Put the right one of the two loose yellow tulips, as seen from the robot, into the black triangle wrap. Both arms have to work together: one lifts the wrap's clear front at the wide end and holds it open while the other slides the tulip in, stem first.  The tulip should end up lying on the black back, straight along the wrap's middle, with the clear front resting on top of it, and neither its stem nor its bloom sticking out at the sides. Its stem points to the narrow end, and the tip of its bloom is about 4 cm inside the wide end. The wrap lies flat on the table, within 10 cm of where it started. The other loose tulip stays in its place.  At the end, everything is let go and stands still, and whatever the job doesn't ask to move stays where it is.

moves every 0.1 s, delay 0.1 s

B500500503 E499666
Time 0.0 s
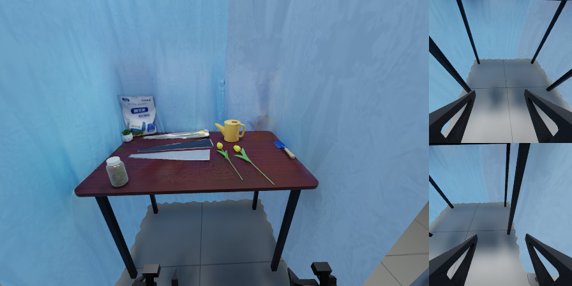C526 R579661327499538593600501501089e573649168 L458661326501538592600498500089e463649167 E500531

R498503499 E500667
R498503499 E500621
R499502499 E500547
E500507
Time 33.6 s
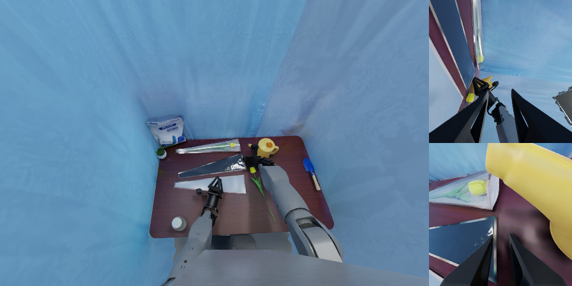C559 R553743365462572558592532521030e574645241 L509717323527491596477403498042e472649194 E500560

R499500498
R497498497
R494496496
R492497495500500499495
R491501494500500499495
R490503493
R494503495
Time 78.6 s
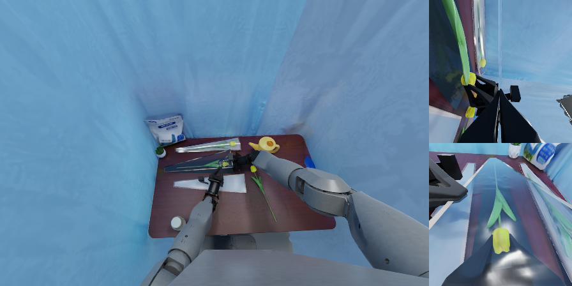C559 R519736350420559507504494600028e587627274 L512719340530491595476403498001e469650212 E500560

R492501501
R494501501
R496501501
R499501501
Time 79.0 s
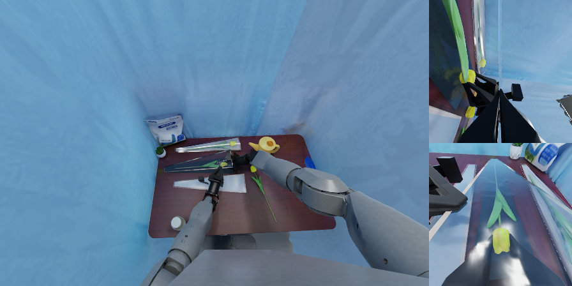C559 R517736350419559506503494600028e586627274 L512719340530491595476403498001e469650212 E500560

R500501501
R500501502
R500501502
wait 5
R498501501500500500490
R496501500
R496501500500500500516
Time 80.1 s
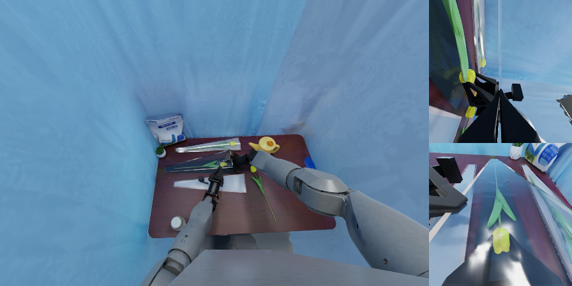C559 R516736350419559506503494600028e585627274 L512719340530491595476403498001e469650212 E500560

R497501499500500500516
R498501499500500500512
hold
hold
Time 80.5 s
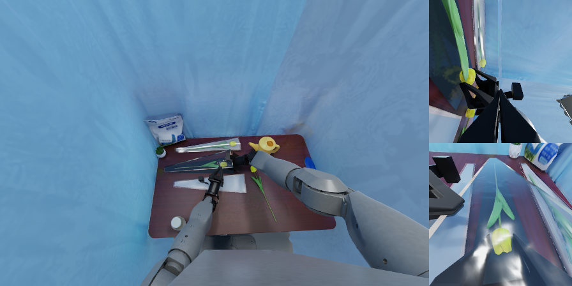C559 R516736350420560507504494600043e585627274 L512719340531491595476403498000e469650212 E500560

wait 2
R503501500
R507501500
R515500502
R523500502
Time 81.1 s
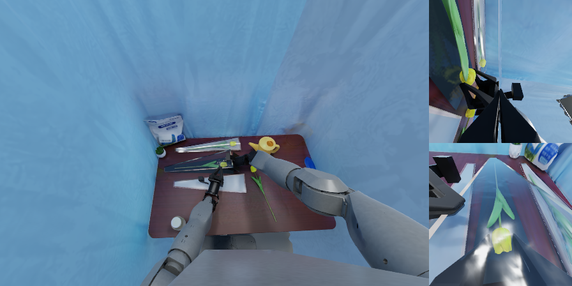C559 R517736350420560507504494600043e586627274 L512719340531491595476403498001e469650212 E500560

R531498503
R534495503
R534488505 L500501500500500500522e494502503
R532483506 L500501500500500500522e494502502
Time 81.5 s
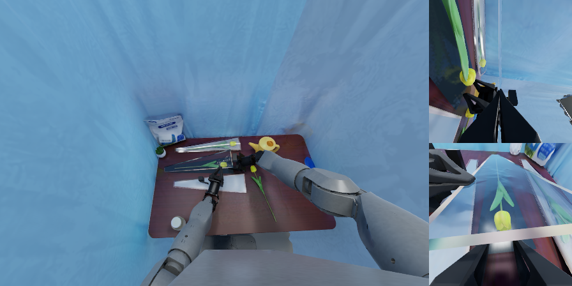C559 R527735349420560506503494600043e594626273 L512719340531491595476403499004e469650212 E500560

R527479507e536493495 L497504500498500502514
R523477506e534493494 L494506502496499504500
R516485501 L499508498492500506500
R512493496 L501511496489501507500
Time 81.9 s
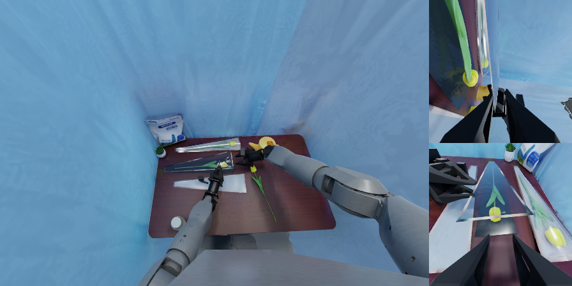C559 R536726353420559507504493600043e607622272 L512720341531497595479402504021e467650212 E500560

R505498498 L500512492489501507500
L498513491489501507500
L498512491490501507500
R498501499 L500509491492501506500
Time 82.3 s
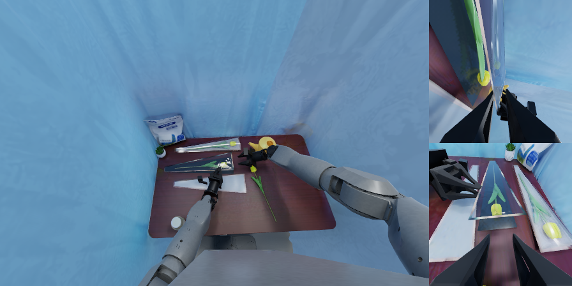C559 R539725352420560507504493600043e611621271 L511725339532516593490403520021e464650207 E500560

R498501499 L500508490494500505500
L500508488494500504500
L499506484495501502500
L497503481497501501500
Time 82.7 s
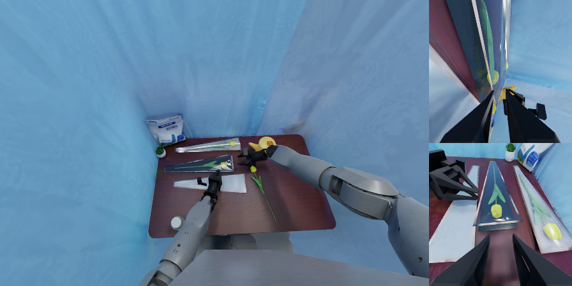C559 R539725352420560507504493600043e611621271 L510728336530527591496405530021e461650203 E500560

L495496479
L495491477
L496483477
L497482479
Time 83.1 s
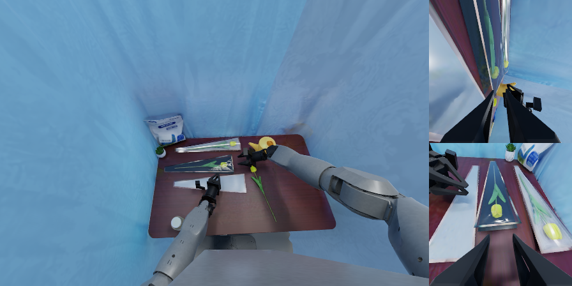C559 R539725352420560507504493600043e611621271 L508724329531529591497405531021e457649195 E500560

L498483483
L498487487e496497481
L499490489e498498484
L501492490
